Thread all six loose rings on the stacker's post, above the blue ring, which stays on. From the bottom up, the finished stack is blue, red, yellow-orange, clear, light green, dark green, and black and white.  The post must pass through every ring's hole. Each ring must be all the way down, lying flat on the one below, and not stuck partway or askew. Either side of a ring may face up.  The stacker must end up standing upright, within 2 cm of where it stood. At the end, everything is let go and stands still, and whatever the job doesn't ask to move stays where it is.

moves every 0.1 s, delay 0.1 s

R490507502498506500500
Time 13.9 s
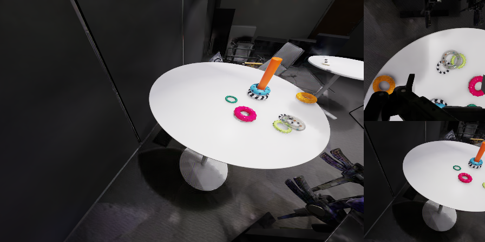C547 R642502329494598481407488465089e650408225

R480515504497513501500
R470524507495520501500
R465531510495524501500
R473526510496518500500
R473528510496519501500
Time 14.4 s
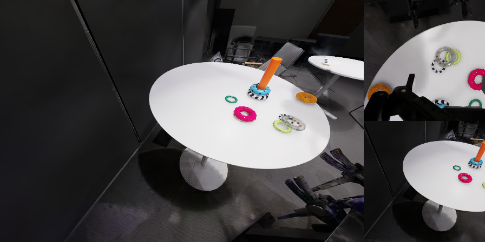C547 R633509330489597477402485485089e648409230

R472529510496522501500
R478522509497518501500
R476525509497520501500
R473529509496522501500
R478524507497518501500
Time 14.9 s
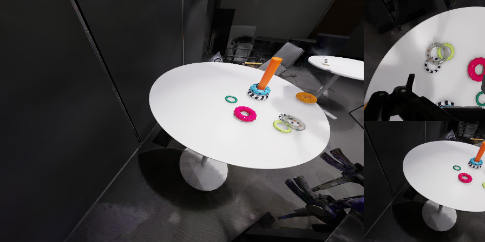C547 R624518333482595475402484509089e645410238

R476528507496519500500
R474532507496522501500
R479525506497518501500
R477529505496520500500
R475532506496522501500
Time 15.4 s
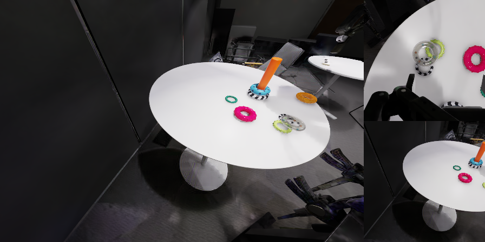C547 R616528335475593474407484532089e642412244

R479526505497518501500
R478530505496519500500
R476532506496522500500
R481526505497519500500
R479529504496520501500
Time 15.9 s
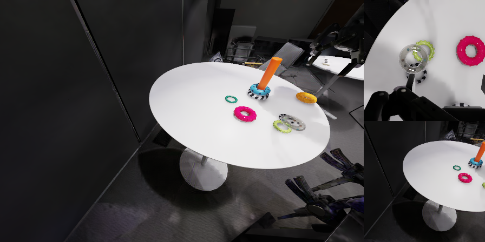C547 R607538338468592476417485554089e638414251

R477532505495522501500
R481526504496518501500
R480530504496520500500
R477533505496522500500
R481526504497518500500
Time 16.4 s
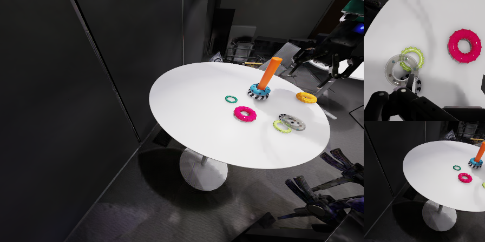C547 R600549340461590479433488573089e634418257

R480530503496519500500
R478533504495522501500
R483527503496519501500
R482531503495520500500
R480534504495522500500
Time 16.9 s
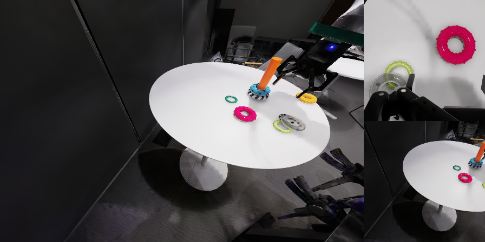C547 R592560341456588484451492587089e630422263

R483526504496518500500
R483528503496518500500
R483526504496518500500
R483525506497518501500
R487519505497514500500
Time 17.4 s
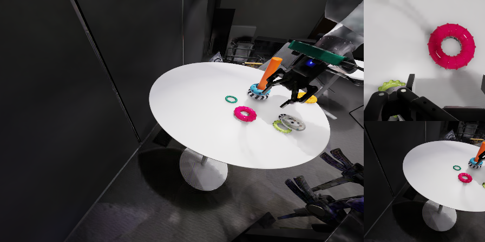C547 R586570341452587489472496596089e626426268

R489517505498512500500
R491514506498511500500
R491513506498510500500
R492511505498509500500
R492511505499508500500
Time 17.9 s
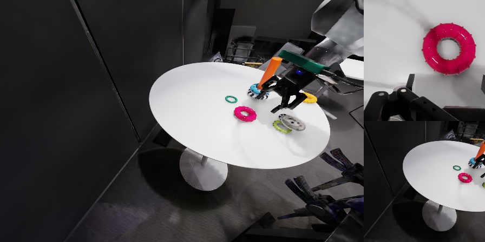C547 R583575341451587492483499598089e624429271

R492510504499508500500
R493510504499508500500
R493509504499507500500
R495507504499506500500
R496504504500504500500
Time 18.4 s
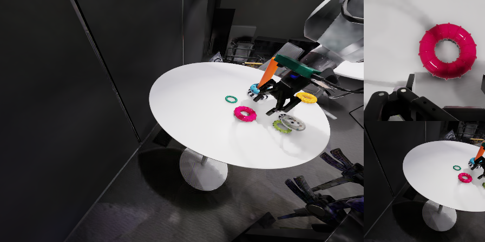C547 R581578341450586494489501599089e623431272

R497502504500503500500
R498501504
R498501503
R498501503
R498501502
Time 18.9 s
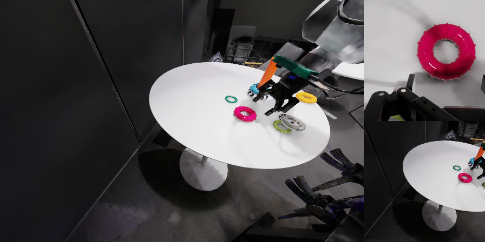C547 R580579342450586495490501600089e622431273

R499501502
hold
hold
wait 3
R496507500
R492513501500501500500
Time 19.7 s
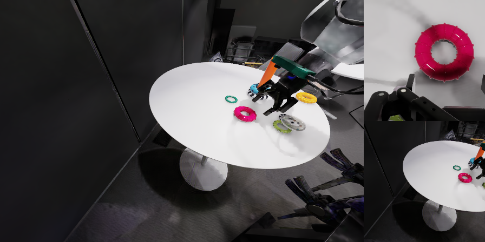C547 R580579342450586495492501600089e622432273

R492514501
R492516500
R493516500
R494514501
R494513501
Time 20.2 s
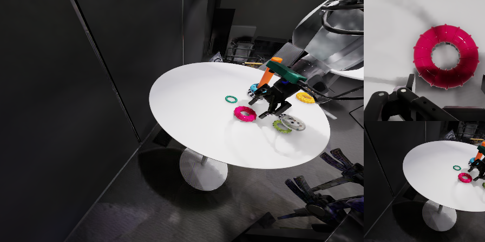C547 R577584342450587496494502600089e620435276

R495511501501499500500
R495510500
R495509500
R494508499
R496505499
